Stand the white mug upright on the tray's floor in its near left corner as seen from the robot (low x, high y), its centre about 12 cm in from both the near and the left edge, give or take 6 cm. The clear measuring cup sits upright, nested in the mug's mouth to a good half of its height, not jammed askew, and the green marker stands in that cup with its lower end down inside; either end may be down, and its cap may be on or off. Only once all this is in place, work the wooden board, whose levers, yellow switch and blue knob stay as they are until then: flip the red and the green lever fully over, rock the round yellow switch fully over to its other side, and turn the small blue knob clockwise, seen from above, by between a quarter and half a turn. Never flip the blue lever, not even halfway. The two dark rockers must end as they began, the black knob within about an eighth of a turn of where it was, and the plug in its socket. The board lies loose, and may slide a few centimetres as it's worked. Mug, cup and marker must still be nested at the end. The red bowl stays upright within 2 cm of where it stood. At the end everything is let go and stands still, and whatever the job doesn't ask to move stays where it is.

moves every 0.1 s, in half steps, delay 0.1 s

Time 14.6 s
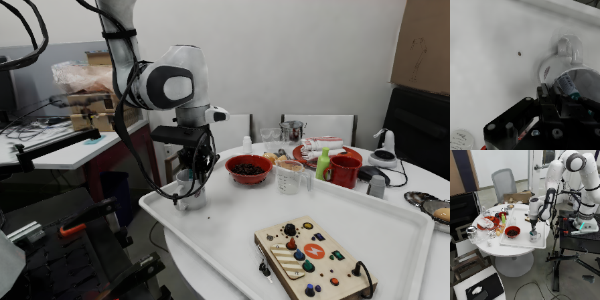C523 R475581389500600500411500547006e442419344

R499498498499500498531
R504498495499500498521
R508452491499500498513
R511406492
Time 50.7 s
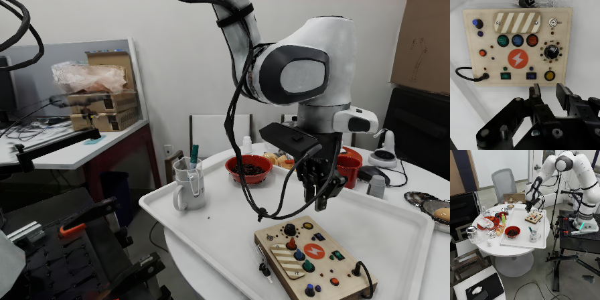C523 R542576351502600498466502594026e465426330

R509528508504498505500
R504524509504498505500
R501522512504498505500
R500522510504498505500
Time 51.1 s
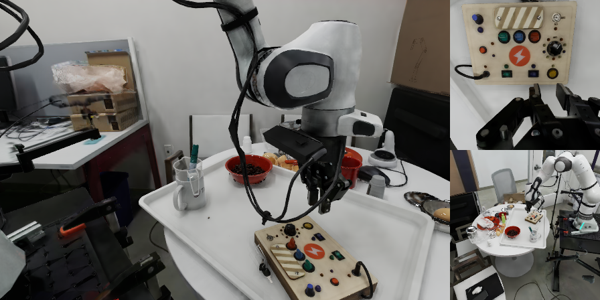C523 R544577351502600498467502594026e467428330

R500522510504498505500
R500520507
R501516504
R501508502
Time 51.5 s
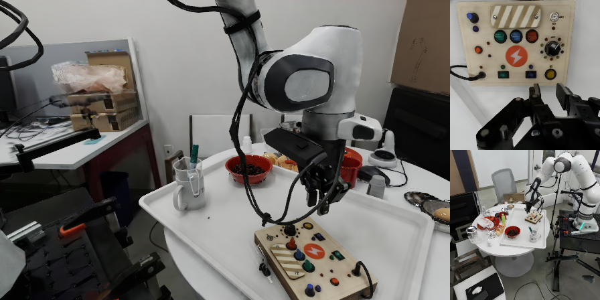C523 R543579352500600500466500594026e468429330

hold
hold
R498494501
R497496500
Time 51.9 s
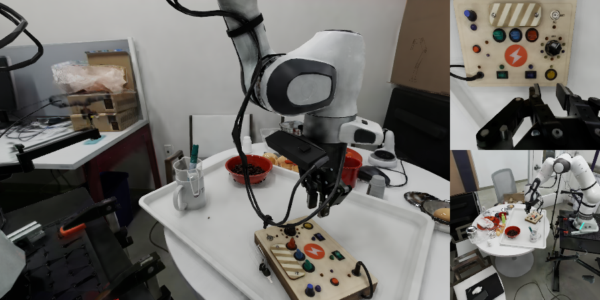C523 R544580352500600500466500594026e468431330

R497496500
R497496500
R496496498
R496496498
R496496498
R496496498
R496496498
R496496498
R496496498
R496496498
R496496498
R496498498
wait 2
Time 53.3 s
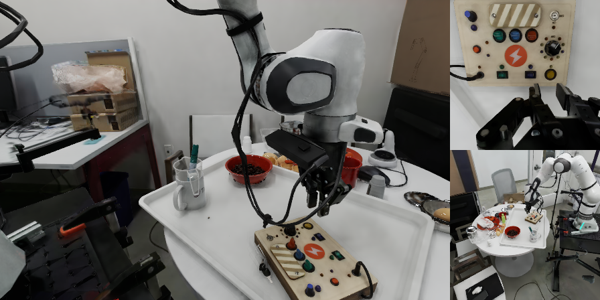C523 R544580352500600500466500594026e468430330

hold
hold
hold
R496508508505498489474
R489516515507498480474
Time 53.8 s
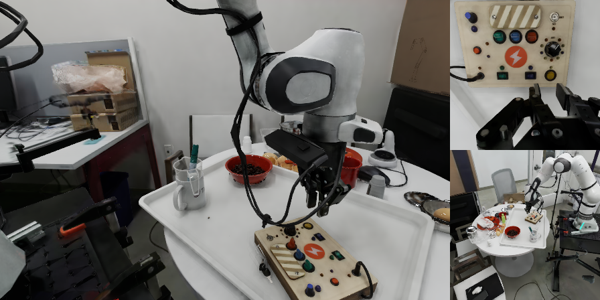C523 R543580352500600500466500594025e468430330

R486520518508498474477
R482522516508498474486
R488524511506498481500
R495526506505498486500
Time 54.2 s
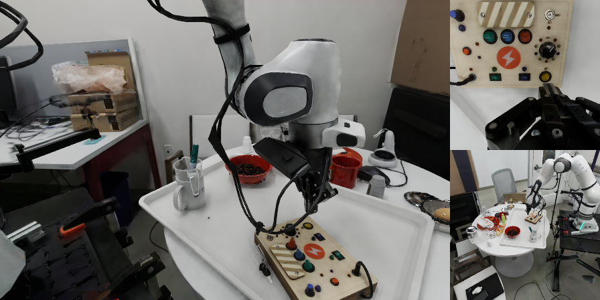C523 R541582355510599503466500594000e468430331

R505528504503498490500
R511530502502500493500
R513534501501500494500
R514530502
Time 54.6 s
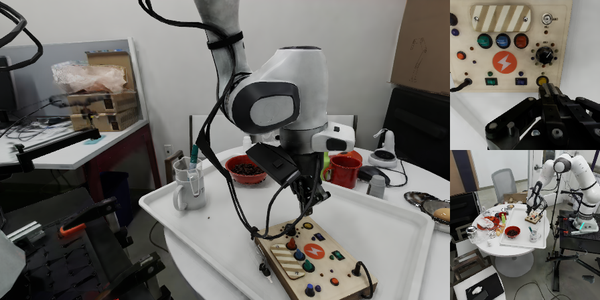C523 R539584355512599505465500594000e468430331

R515532504
R518534504
R519530506
R520530507
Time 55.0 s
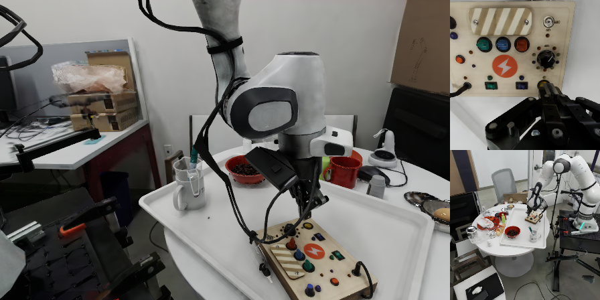C523 R538586355512599504466500594000e469432331

R523528508
R523526508504498495500
R523522508504498495500
R522520506
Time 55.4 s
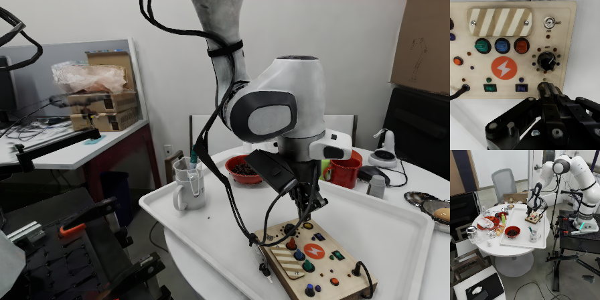C523 R538587355512599504466500594000e469433331

R522520506
R523518508
R518518507
R514514505
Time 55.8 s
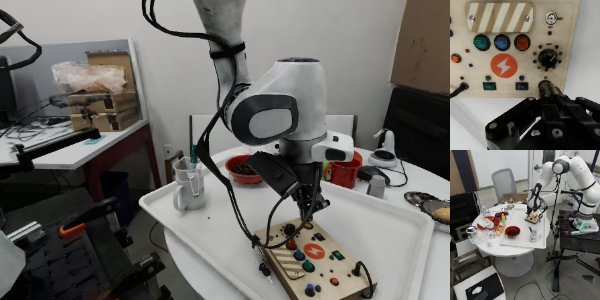C523 R540588355514599506465500594000e471434331

R507510502
R504502502
hold
R500494500
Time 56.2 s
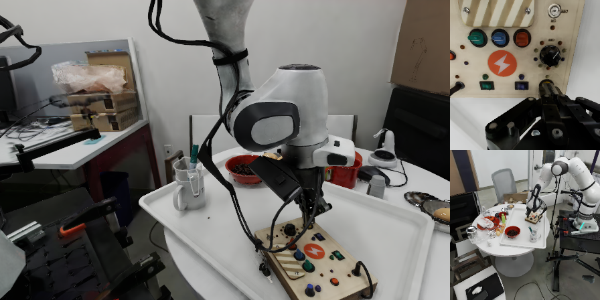C523 R541591356515599506465500594000e472436331

R497494500
R496496498
R496496498
R496496498
R496496498
R496496498
R496496498
R496496498
R496496498
R496496498
R496496498
R496496498
R494496499
R496498498
hold
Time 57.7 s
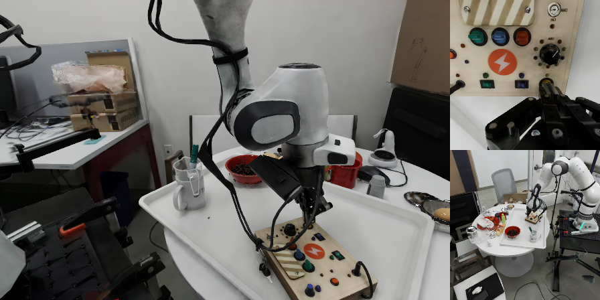C523 R542590356515599506465500594000e472436331

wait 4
R500504500
R500506500
R500510500
R500512500
R500516500
R501518502
R501520502
R501522502
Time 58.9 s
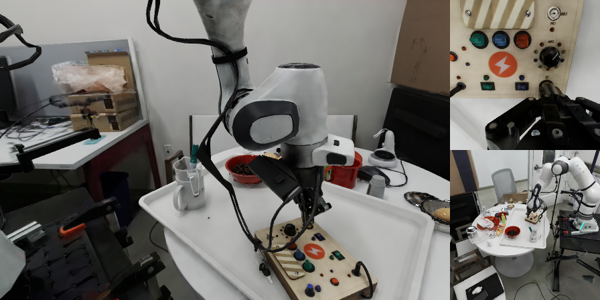C523 R541590355514599506465500594000e472436331

R503524500
R504526502
R506528501
R507528502
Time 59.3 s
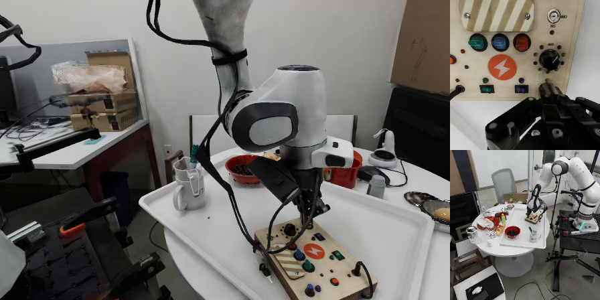C523 R540591355514599506465499594000e472436331

R510526503
R510524503
R511524505
R511522505
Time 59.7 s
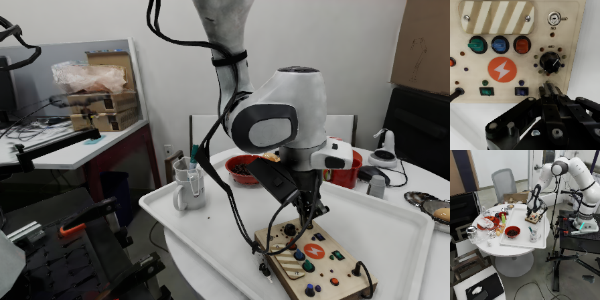C523 R540592355513599506465499594000e472436331

R514520505
R514520505
R514520505
R514520505
R504476499
R498432494499500498500
R485430469494500509500
R471436447490500517500
R465452442490500520500
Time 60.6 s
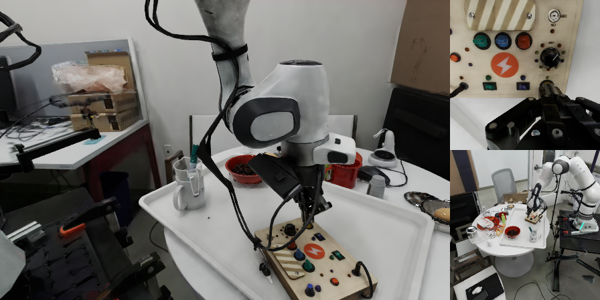C523 R540588354512599505465499594000e471434330

R463472443490500520500
R462486448491498519500
R469492461493498515500
R476500471494498509500
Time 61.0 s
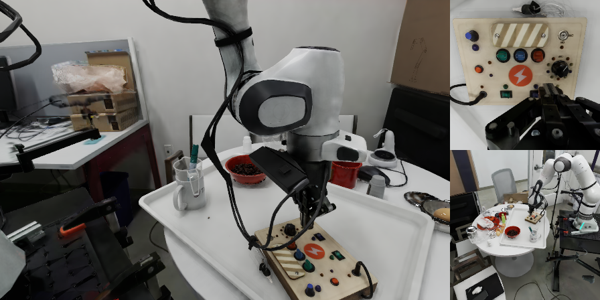C523 R537585348504600502466499594000e469430328

R482504479495498506500
R485508483
R488508487
R492512489
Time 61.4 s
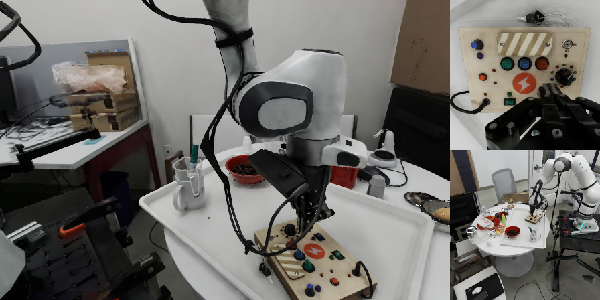C523 R535587345501600501466499594000e470430327

R493516490
R494516492
R497516492
R500516493
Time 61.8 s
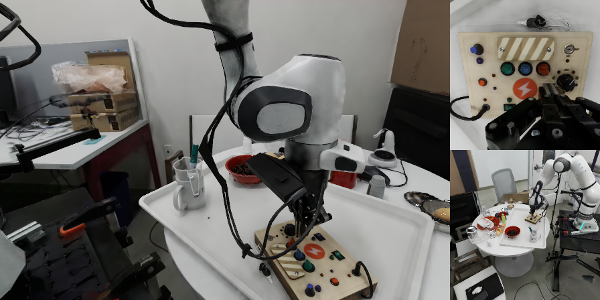C523 R533589344500600500465500594000e470431327

R504512495
R506508498
R509504498
R510502500
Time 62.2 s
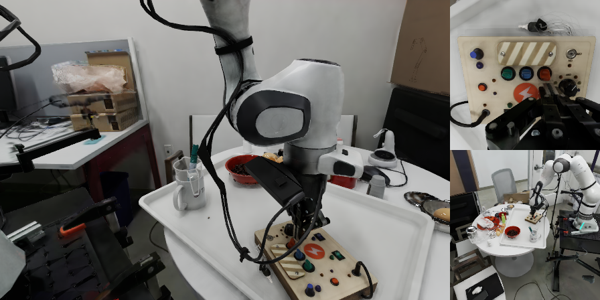C523 R532590343499600500465500594000e471432328

R510502500
R510502500
R508502501
R506504501
R503502500
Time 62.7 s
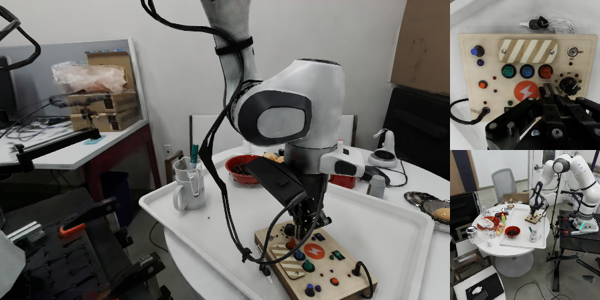C523 R533590343500600500464500593000e471432328

hold
hold
hold
hold
R493500498
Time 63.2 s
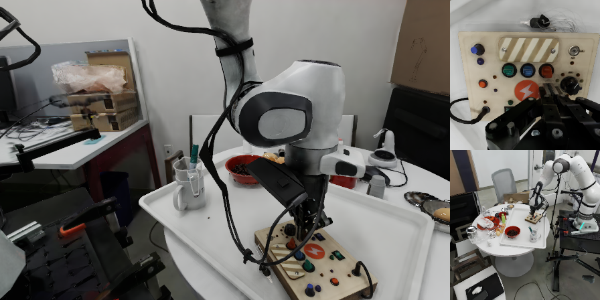C523 R534590343500600500464500593000e471432328

R488500497
R486500495
R482500493
R477498489
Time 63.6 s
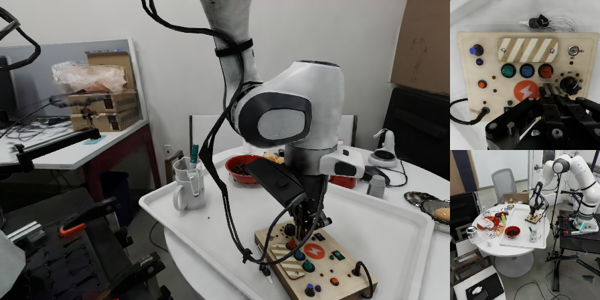C523 R533591344500600500465500594000e471432328

R477498489
R476496491
R476494491
R480492493
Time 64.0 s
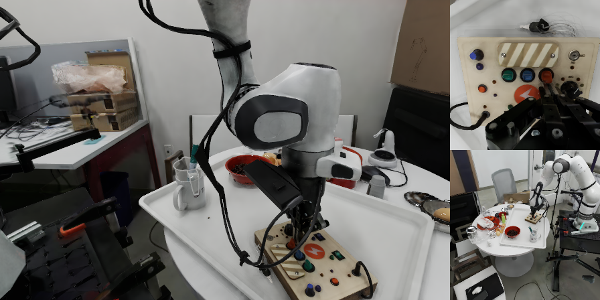C523 R532591343500600499465501594000e471432328

R482490493
R485490493
R486488495
R486488495
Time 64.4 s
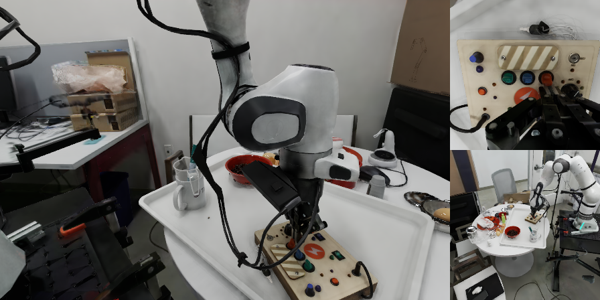C523 R531592343500600499465501594000e471432328

R486488495
R486490495
R488490497
R492494499
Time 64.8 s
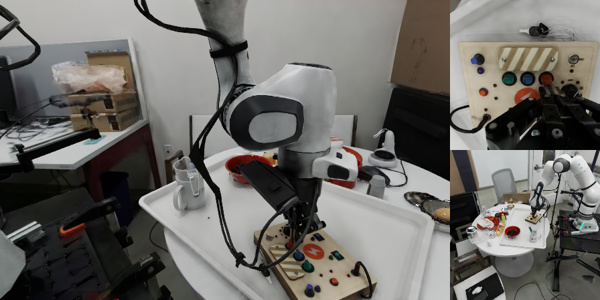C523 R530591342500600499465501594000e471432327

R498496501
hold
hold
R503502500
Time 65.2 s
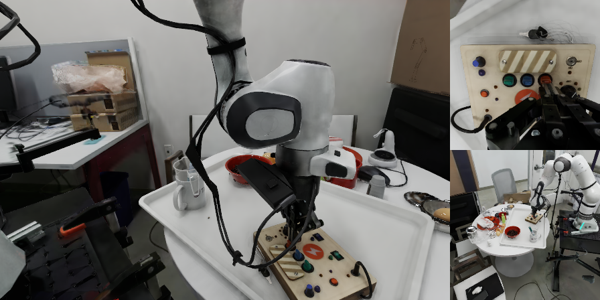C523 R529590342500600500465500594000e470430327

R503504500
R503504500
R503502500
R503502500
R503502500
R503504500
R503502500
R503502500
R503502500
R502502503
R502502503
R502502503
R501504502
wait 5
R499472481
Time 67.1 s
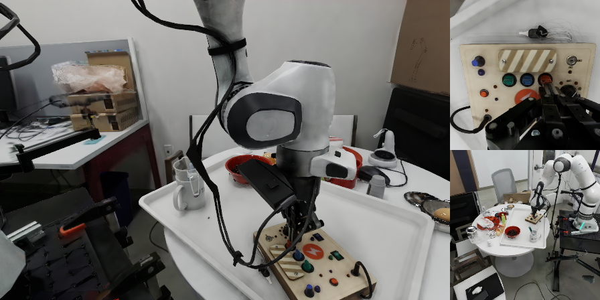C523 R529590342500600500465500594000e470431327

R497442462
R486442433
R474446417
R464460417
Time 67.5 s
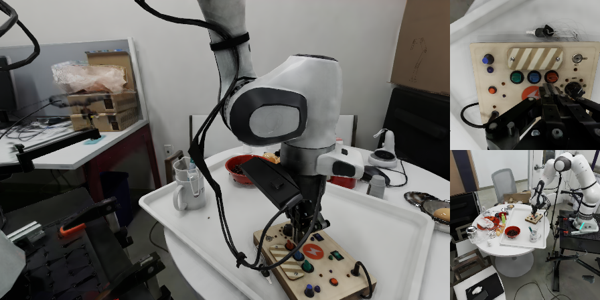C523 R531588338500600500465500594000e470429325

R460474425
R465484439
R472486459
R483496477501496494500
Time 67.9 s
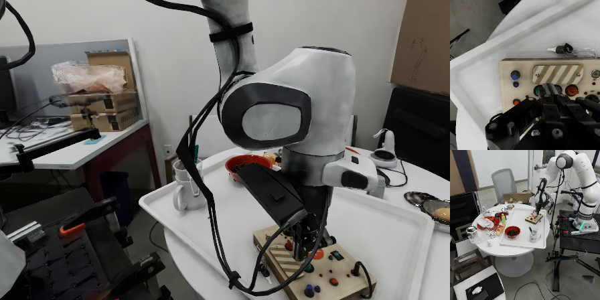C523 R527586327498600499466500594000e469426319

R490500490501496494500
R493506498501496494500
R495506496
R496510495
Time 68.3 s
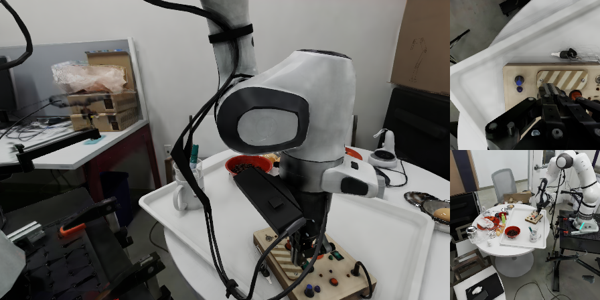C523 R526587326498600500465499594000e470426318

R501514494
R502514496
R505514496
R508514497
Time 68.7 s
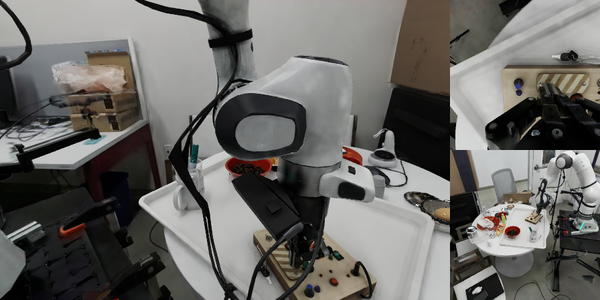C523 R525589325498600500464499593000e471427318

R509510498
R509508498
R509504498
R508502497
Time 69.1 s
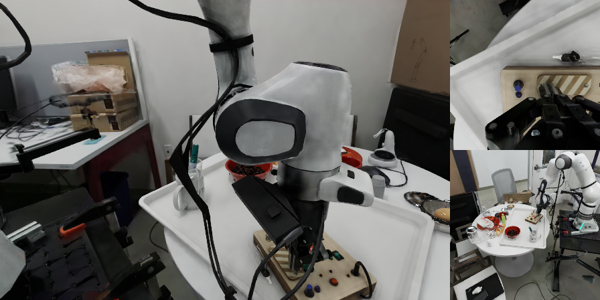C523 R526590325498600500464499593000e472428318

R508500497
R508500497
R503500498
hold
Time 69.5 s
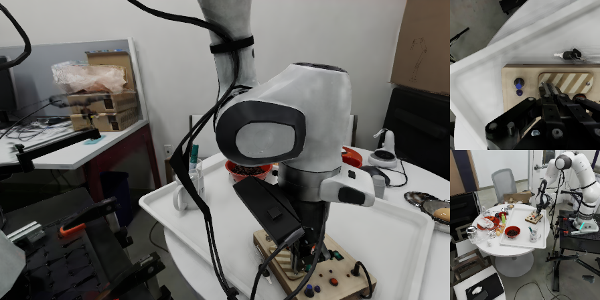C523 R526590325499600500464500593000e472428318

hold
R496498498
R496498498
R496498498
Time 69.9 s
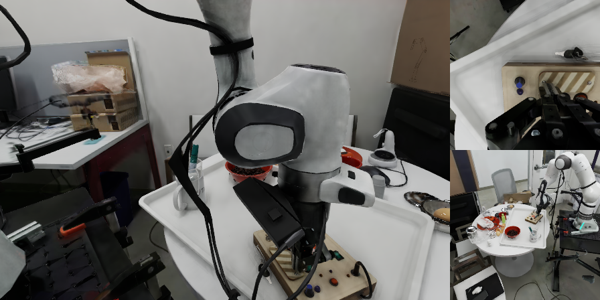C523 R527591325500600500464500593000e473429318

R496496498
R497496500
R497496500
R498496501
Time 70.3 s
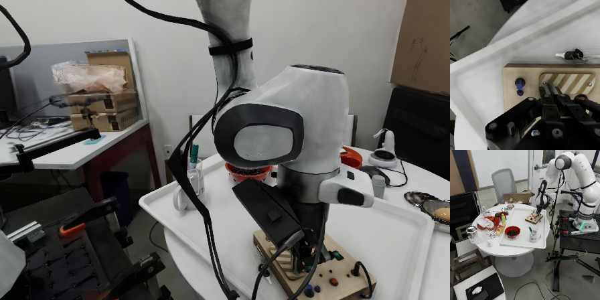C523 R527591325500600500463500593000e473429318

R500496500
R500496500
R500496500
R500496500
R500496500
R500496500
R500496500
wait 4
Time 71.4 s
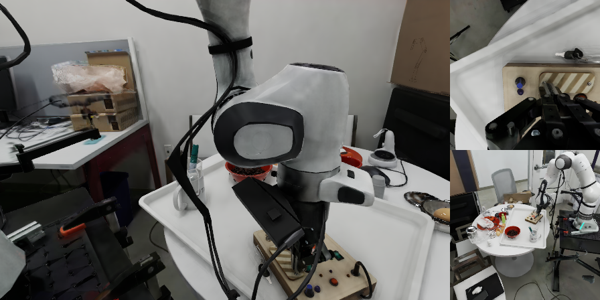C523 R527590325500600500464500593000e472428318

hold
R504500502
R510500503
R515500507
R519500509
R520500507
R520502507
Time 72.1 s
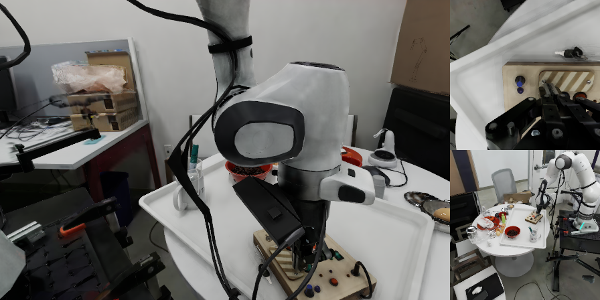C523 R527590326501600500464501593000e472428318

R516502505
R514504505
R512504503
R511506505
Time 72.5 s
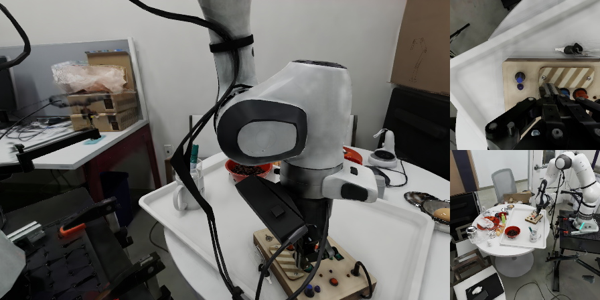C523 R529590326501600500464500593000e472428318

R510506503
R510506503
R510506503
R508506501
R506508501
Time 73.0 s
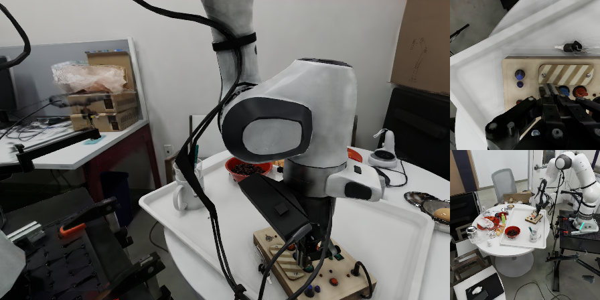C523 R530589326500600500464500593000e472428318

R500510500
R497510500
R498508501
R500504500
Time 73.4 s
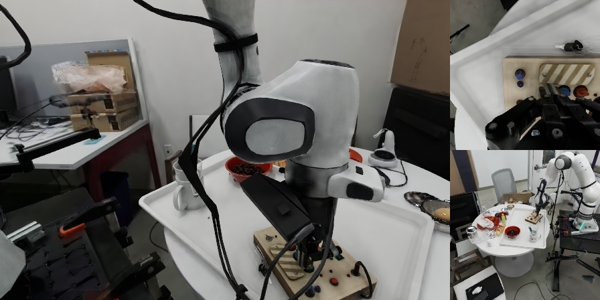C523 R530590326500600500464500593000e473429318

hold
R504498499
R504498499
R503498500
R503498500
R503498500
R503498500
R503498500
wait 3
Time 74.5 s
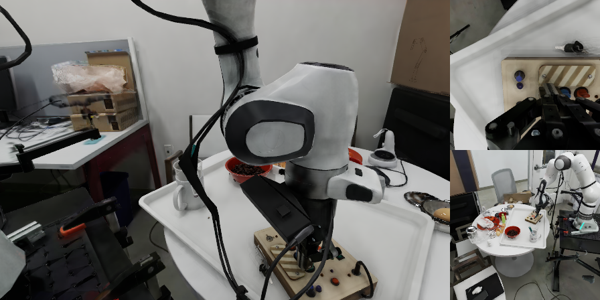C523 R530590326500600499464500593000e473429319

hold
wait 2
R495470486500500500528
R490440473500500500528
R490442453500500500525
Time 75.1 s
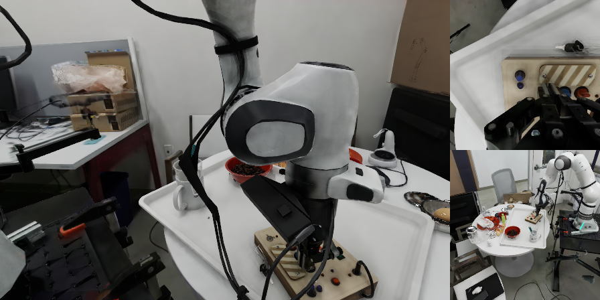C523 R531590326501600499464501593008e473429318

R485448442501498502516
R475464449501496504507
R474486455502494506500
R474500462502494506500
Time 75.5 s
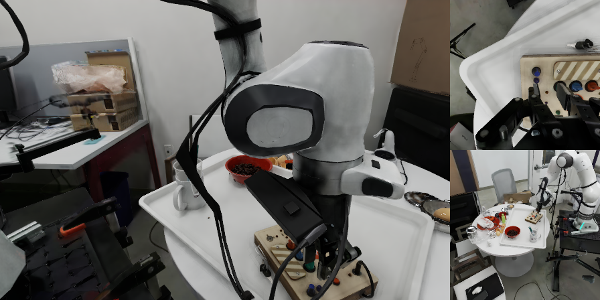C523 R532584319503600499466502594028e471425315

R477504475502492506500
R478510487502492506500
R480516497504492505500
R481522501502494503500
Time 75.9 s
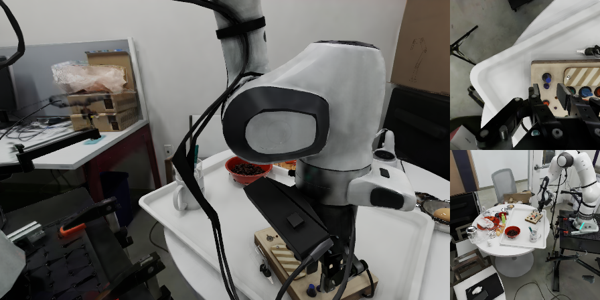C523 R531585315502600499466502594028e471425312

R483520500502494503500
R486522501502494503500
R488522501502494503500
R491518502501494502500
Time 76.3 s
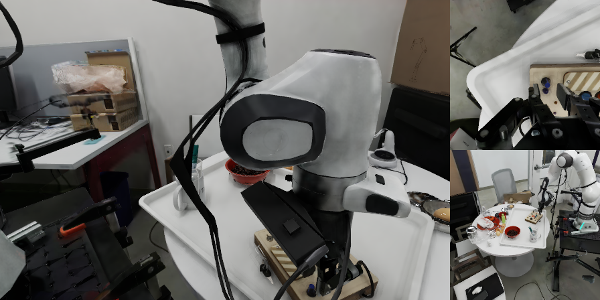C523 R530587315501600499466501594028e472426312

R494518499501494502500
R496518501501494502500
R497516502501494502500
R498514501501494502500
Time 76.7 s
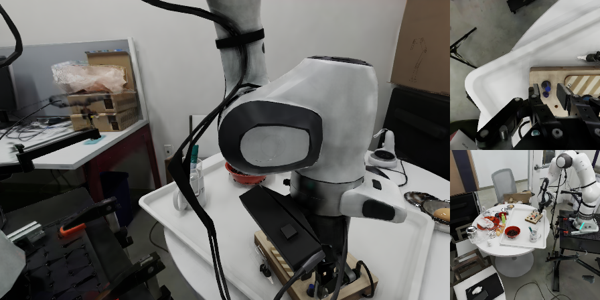C523 R529589315501600499466501594028e473427312

R498510501501494502500
R498508501501494502500
R497508502501494502500
R497508502501494502500
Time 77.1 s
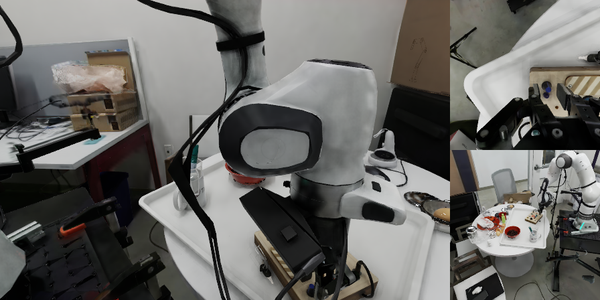C523 R529589315501600499465501594028e473428312

R497506502
R498504501
hold
hold
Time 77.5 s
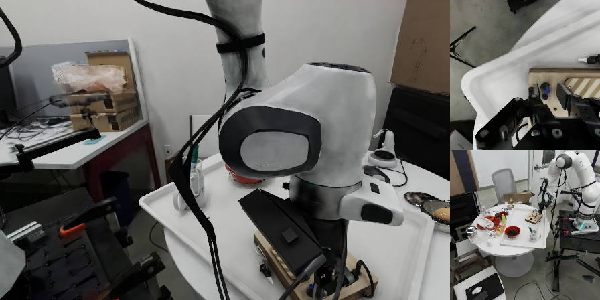C523 R529590315500600499463501593028e474428312

hold
hold
hold
hold
R500500500500502500472
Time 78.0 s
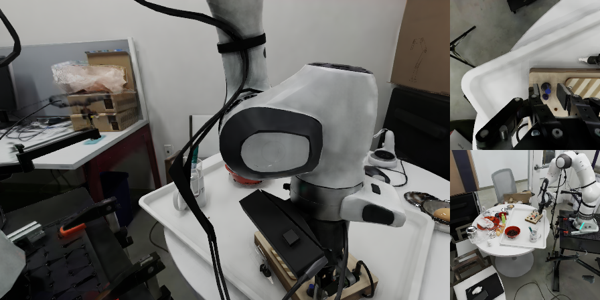C523 R529590315500600500463501593028e474428312

R500500500500502500472
R500500500500504500475
R500500500500504500485
R500500500500506500489
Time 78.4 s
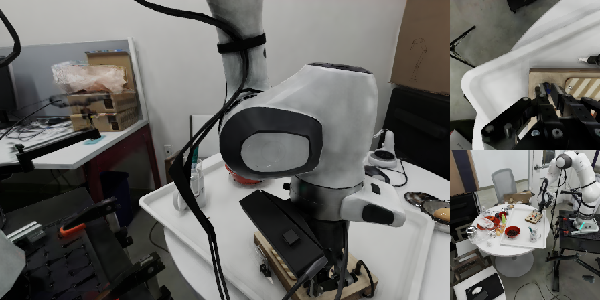C523 R529590315500600500463501593011e474428312

R500500500500508500489
R500500500500538500489
R500500500500568500490
R498500501500604500490
